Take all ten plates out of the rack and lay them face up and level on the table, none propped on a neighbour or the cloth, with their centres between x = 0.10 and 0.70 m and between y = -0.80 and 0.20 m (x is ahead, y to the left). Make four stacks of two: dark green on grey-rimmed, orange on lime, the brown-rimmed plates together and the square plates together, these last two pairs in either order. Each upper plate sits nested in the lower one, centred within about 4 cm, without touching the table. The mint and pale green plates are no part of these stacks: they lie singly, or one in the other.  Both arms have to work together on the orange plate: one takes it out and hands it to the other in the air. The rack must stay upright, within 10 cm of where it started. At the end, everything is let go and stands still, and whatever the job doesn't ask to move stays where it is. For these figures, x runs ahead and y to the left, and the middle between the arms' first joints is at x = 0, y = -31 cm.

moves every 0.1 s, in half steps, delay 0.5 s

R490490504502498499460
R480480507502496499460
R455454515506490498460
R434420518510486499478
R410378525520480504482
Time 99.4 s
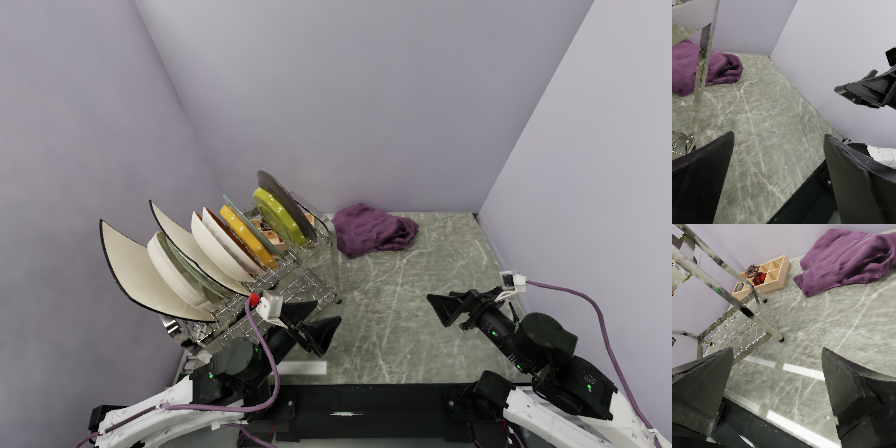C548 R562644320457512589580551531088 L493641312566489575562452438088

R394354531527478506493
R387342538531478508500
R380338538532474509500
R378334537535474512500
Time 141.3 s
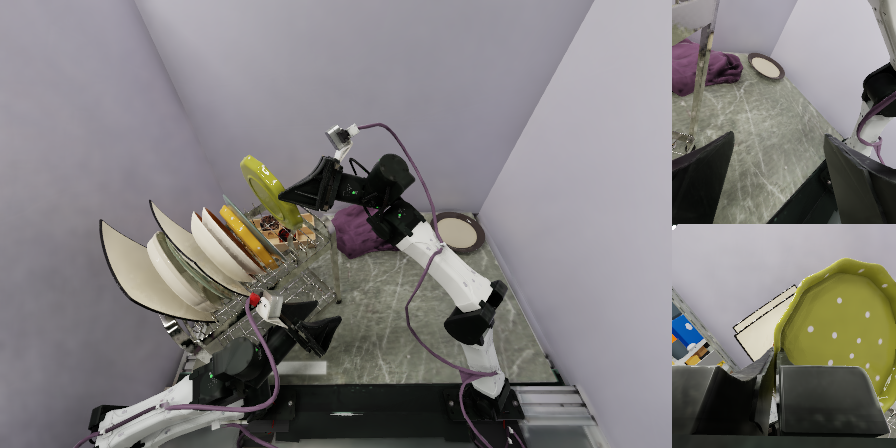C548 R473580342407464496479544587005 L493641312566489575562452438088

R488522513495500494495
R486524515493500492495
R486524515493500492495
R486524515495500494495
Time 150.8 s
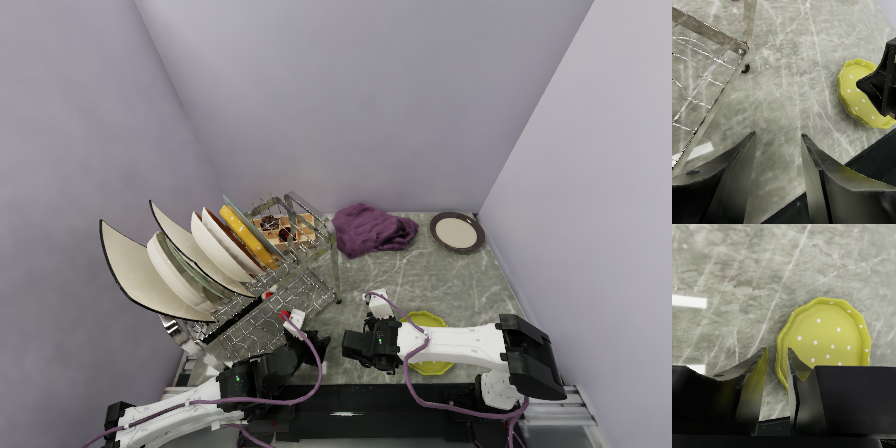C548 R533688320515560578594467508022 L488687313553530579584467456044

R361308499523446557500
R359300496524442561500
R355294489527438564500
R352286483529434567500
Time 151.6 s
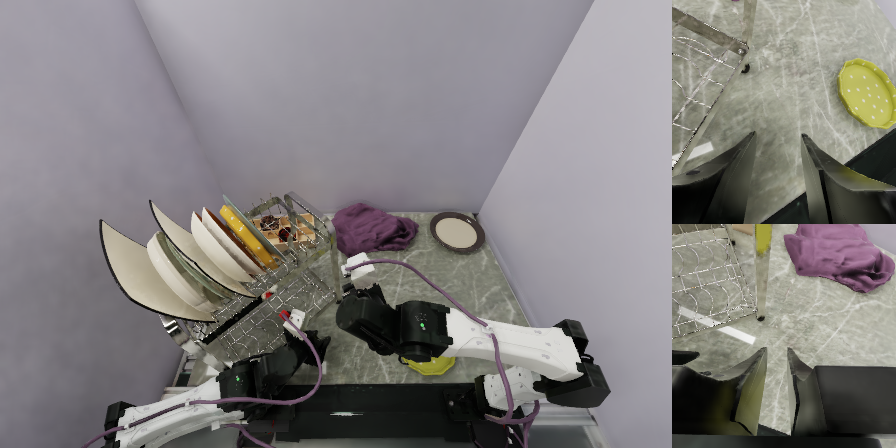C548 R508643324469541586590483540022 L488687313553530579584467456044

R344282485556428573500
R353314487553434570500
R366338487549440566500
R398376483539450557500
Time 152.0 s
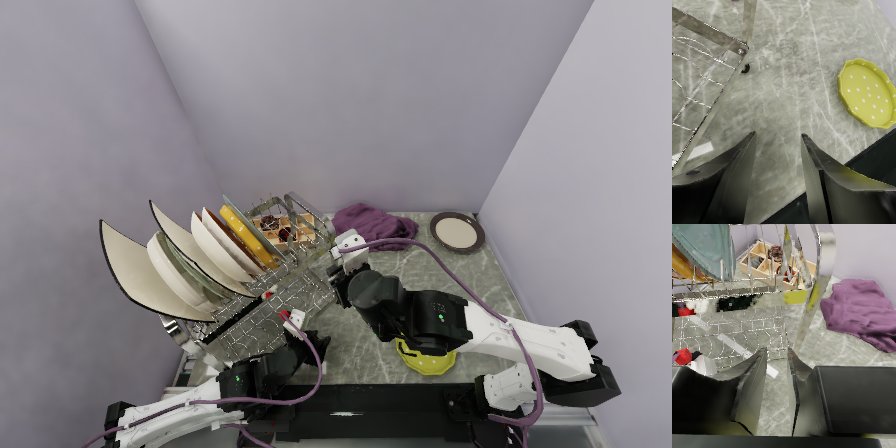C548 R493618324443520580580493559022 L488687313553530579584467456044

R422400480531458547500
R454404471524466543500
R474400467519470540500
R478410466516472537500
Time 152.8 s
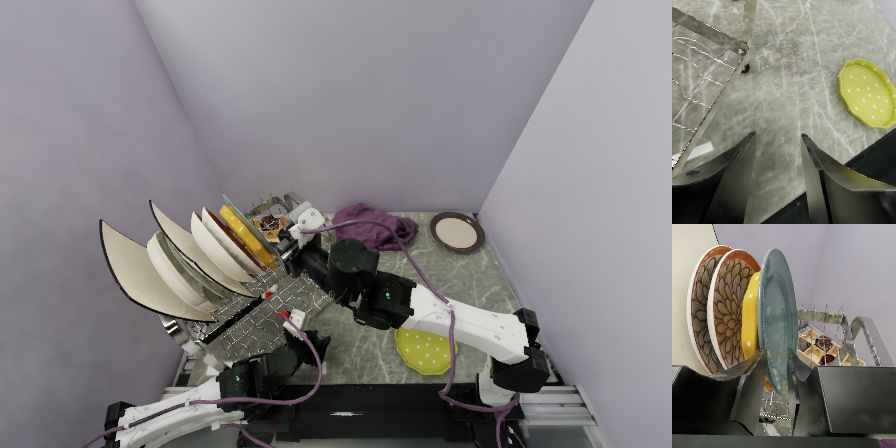C548 R466602331423487562563494577022 L488687313553530579584467456044

R491432471512480526500
R493442477510484523500
R496458483507488518500
R496474490505492512500
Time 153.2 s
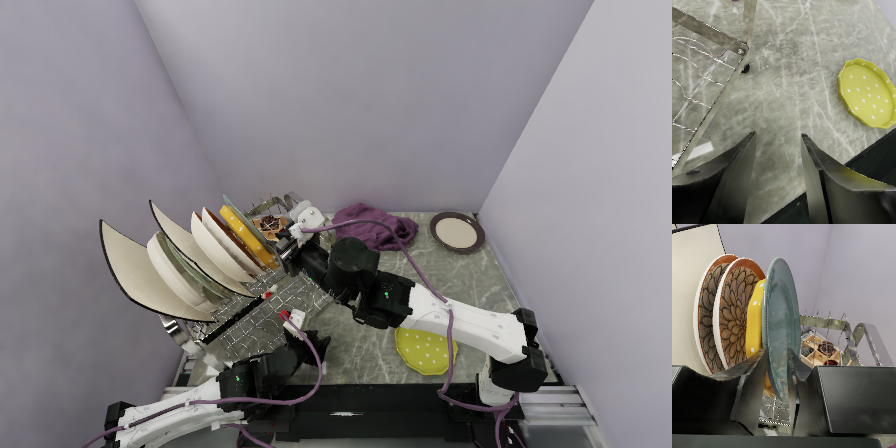C548 R465601330422484560561495579022 L488687313553530579584467456044

R498486494501496507500
R499494498
hold
R500504503
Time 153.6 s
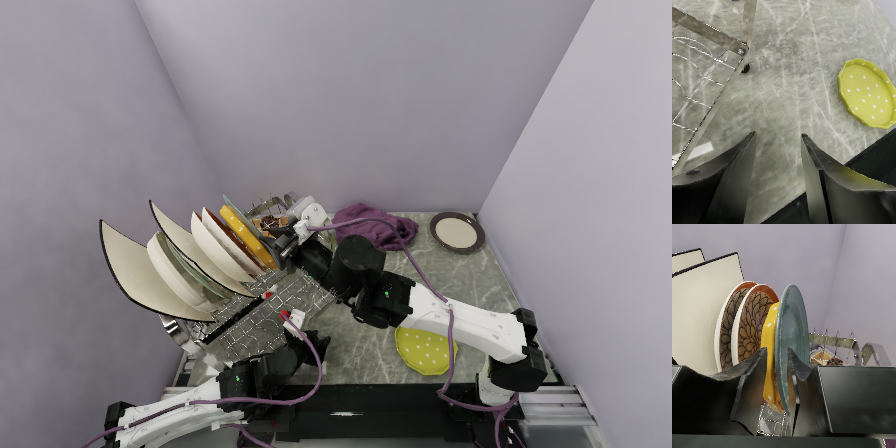C548 R464594328419474553556496583022 L488687313553530579584467456044

R500508503
R500506503
R500506503
R500506503
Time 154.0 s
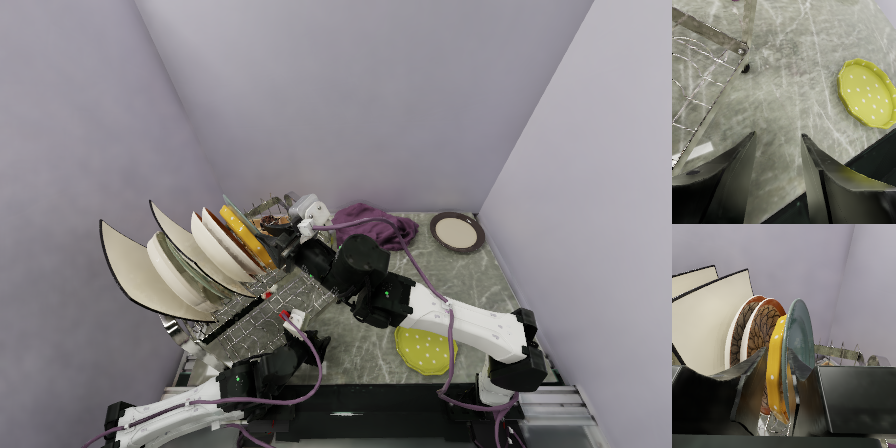C548 R464591327419470551554497584022 L488687313553530579584467456044

R503506503
R503504503
R503504503
R501504502
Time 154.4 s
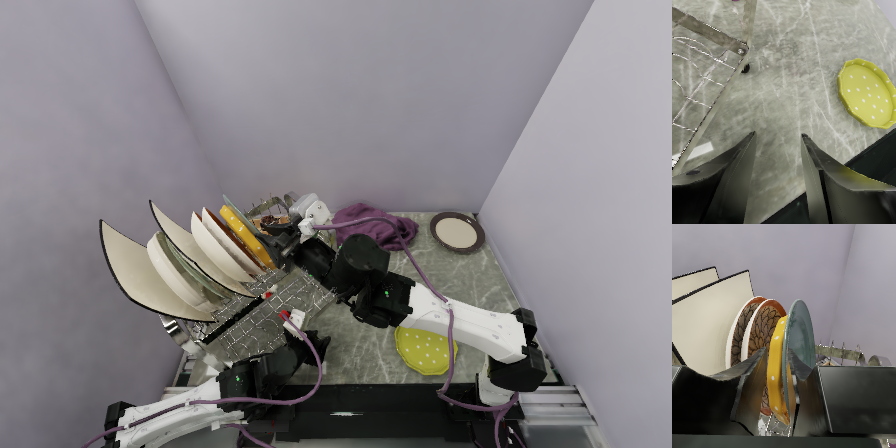C548 R464592327419471551554498584022 L488687313553530579584467456044

R501504502
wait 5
R500504506
R498508513498502501500
R493512519
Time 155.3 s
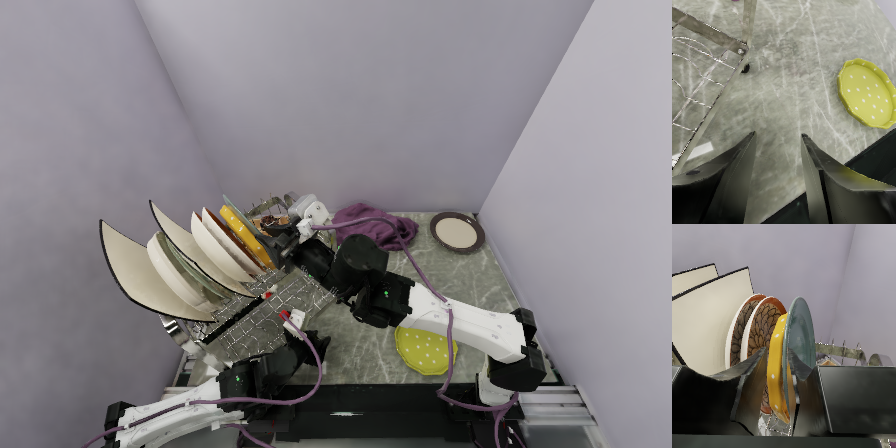C548 R464592327419471551554497584022 L488687313553530579584467456044

R487518522498502504500
R482522521
R480524520
R484520522
R491518523
R495516525
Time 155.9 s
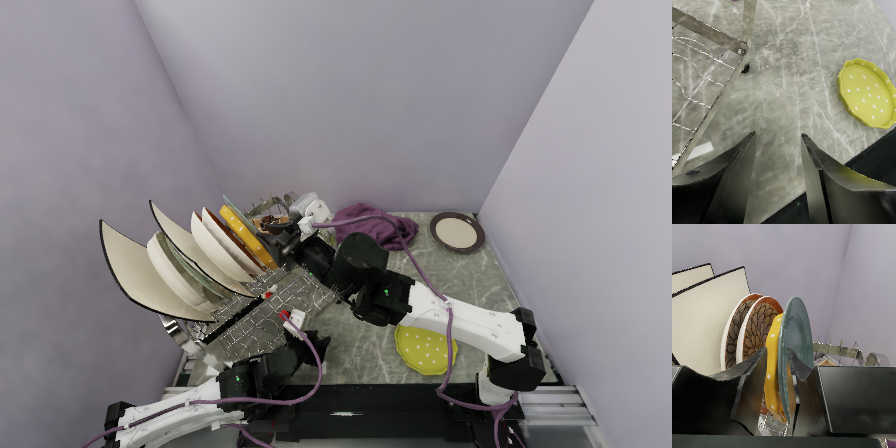C548 R464593329420472553555498583022 L488687313553530579584467456044

R494518524
R486524517
R476530513502494499500
R470536508502494499500
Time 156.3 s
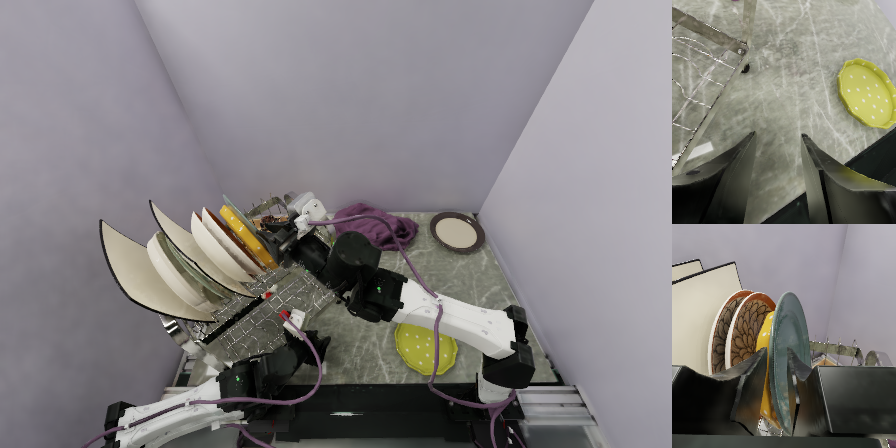C548 R463595333421472554557499582022 L488687313553530579584467456044

R466538506502494499500
R473528502502494499500
R482516497501494502500
R484508490501492502488
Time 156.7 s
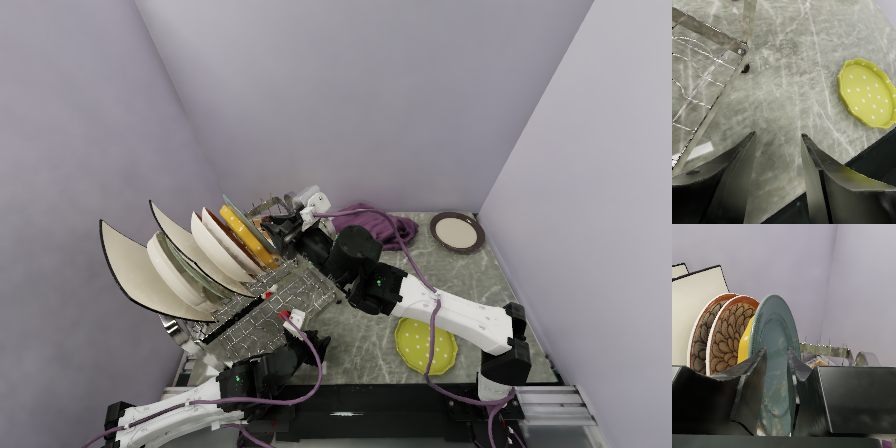C548 R464595337423470556559500581022 L488687313553530579584467456044

R481508485501492502488
R480508483503494500481
R481506485503494500490
R484502485504494502500
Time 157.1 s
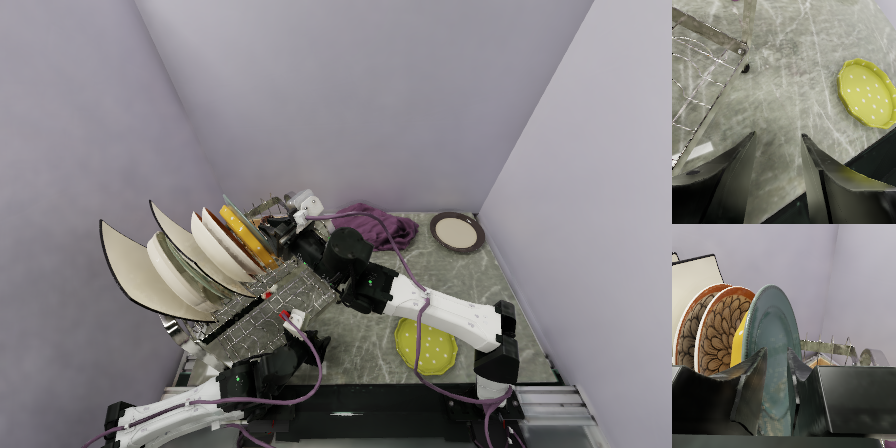C548 R461599339422472556559500581022 L488687313553530579584467456044

R486498483503494503500
R488496484503494503500
R487496482503494503500
R488496484503494503500
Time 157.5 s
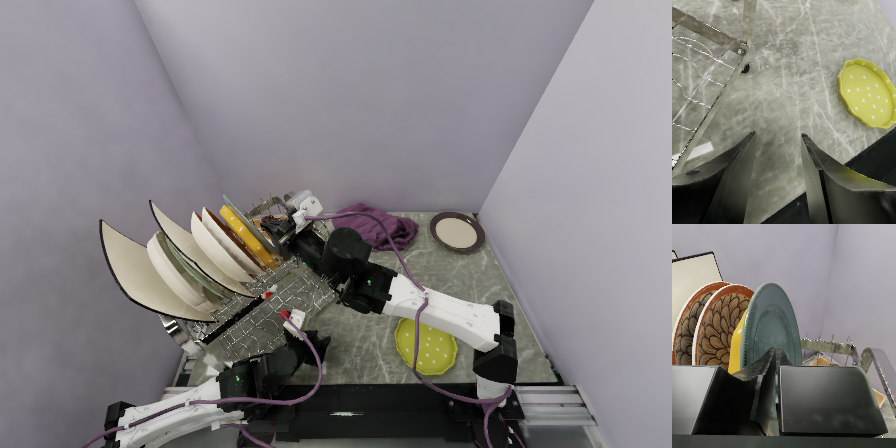C548 R460600339422473556559500581000 L488687313553530579584467456044

R488496484503494503500
R490496485503494503500
R492496488
R495498494
R495500494
R496502495
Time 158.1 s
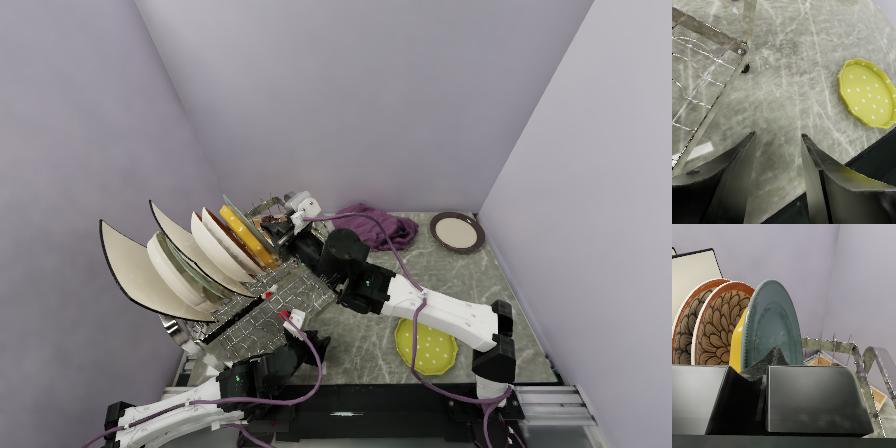C548 R460601338422473556558500581000 L488687313553530579584467456044

R496504495
R497506497
R497506497
R497506497
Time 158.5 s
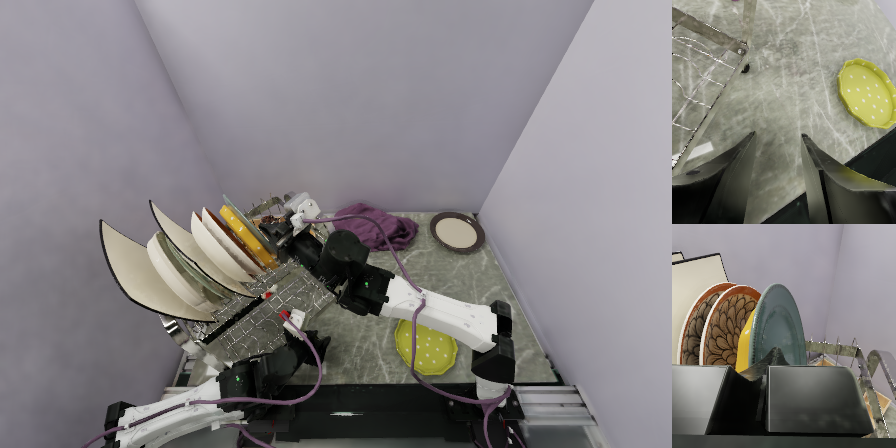C548 R459600337422471555557500582000 L488687313553530579584467456044

R497506497
R497506497
R497506497
R497506497
R497504497
R497504497
R497504500
R496504498
R497504497
R496506498
R497504500
R499504498
R499504498502500499516
R499504498502500499516
R503498492502500499515
R505494475
R511484464
R519474455
R526466448496496498508
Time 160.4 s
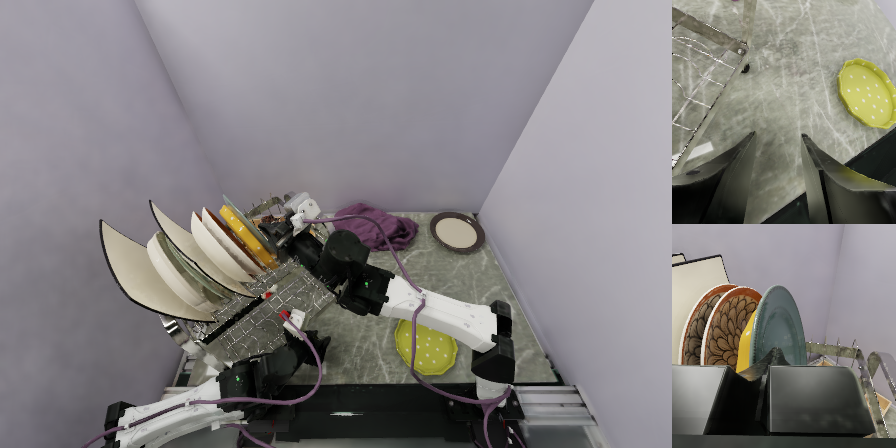C548 R460599339422470555558499581013 L488687313553530579584467456044

R534460444496496498508
R535462449494496500506
R533460450
R527468461
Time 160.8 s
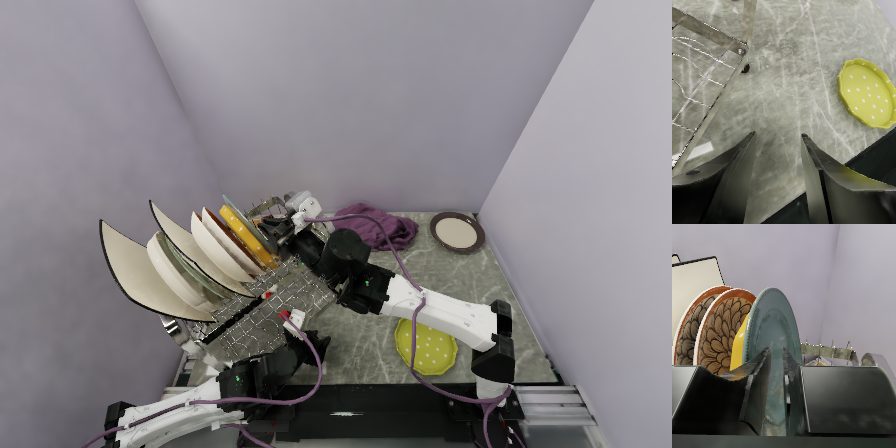C548 R460598338422470555558498581014 L488687313553530579584467456044

R533468490
R544462517498512507500
R549458523499514508500
R549454523499514511500
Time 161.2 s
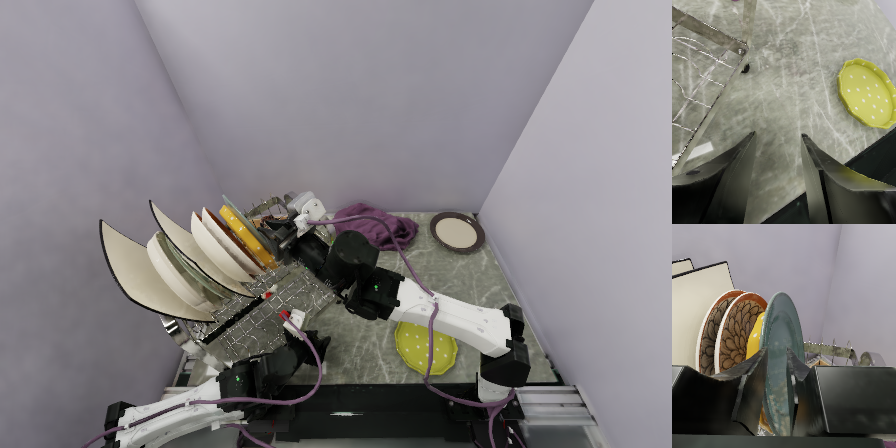C548 R461596330420472552555498583021 L488687313553530579584467456044

R549454523499514511500
R545456522499512511500
R536468517499510508500
R520486517498508504500
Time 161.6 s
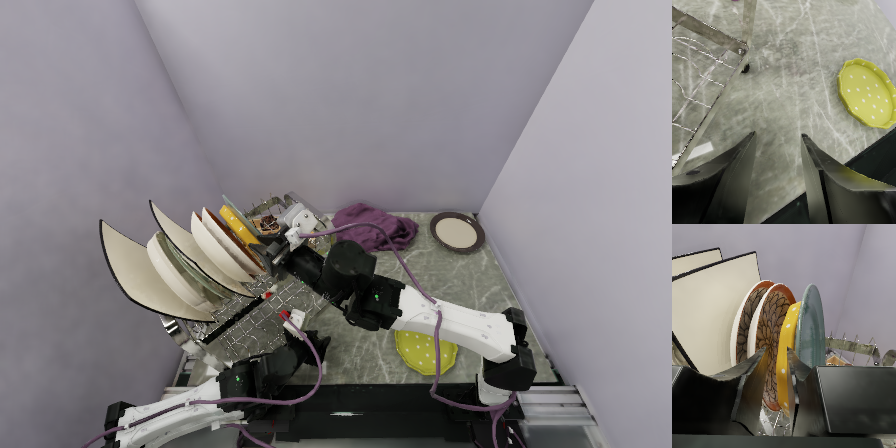C548 R459597325417475549551497586021 L488687313553530579584467456044

R502506511
R490516506
R487516503
R489516502
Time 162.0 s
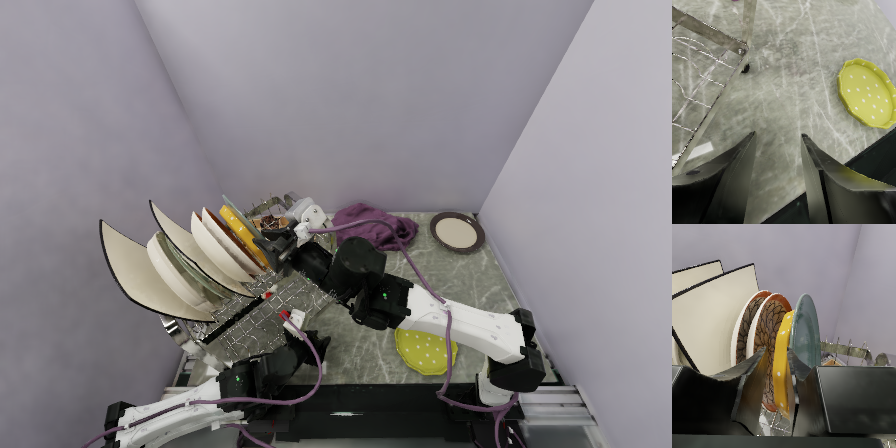C548 R465591326419471551553498584021 L488687313553530579584467456044

R489516502
R487516501
R490510501
R490508501
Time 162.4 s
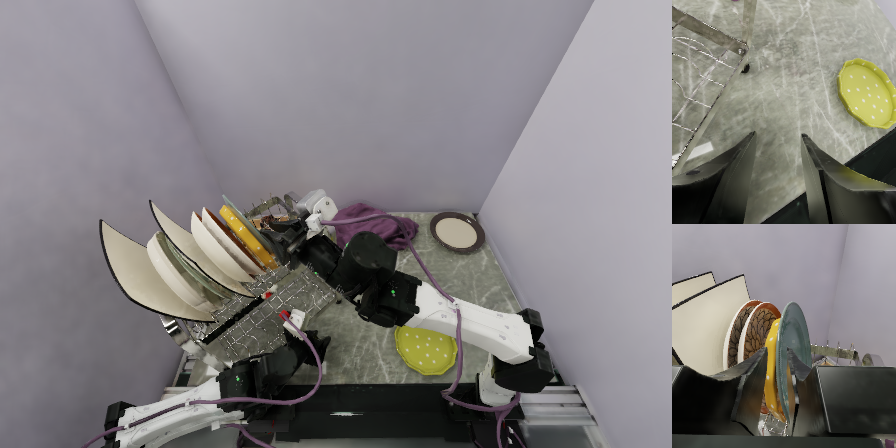C548 R467589327421470553556500583021 L488687313553530579584467456044

R493506501
hold
R500496500
R503492500
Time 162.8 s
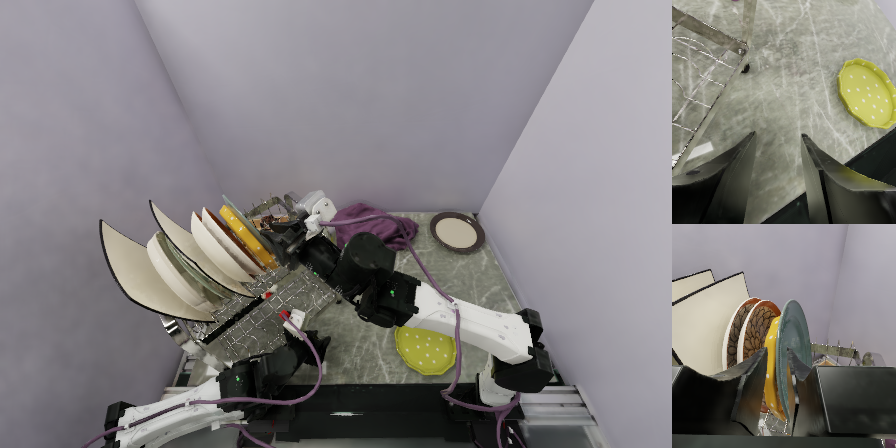C548 R466591327421471553556499583021 L488687313553530579584467456044

R503492500
R503492500
R502492499
R502492499
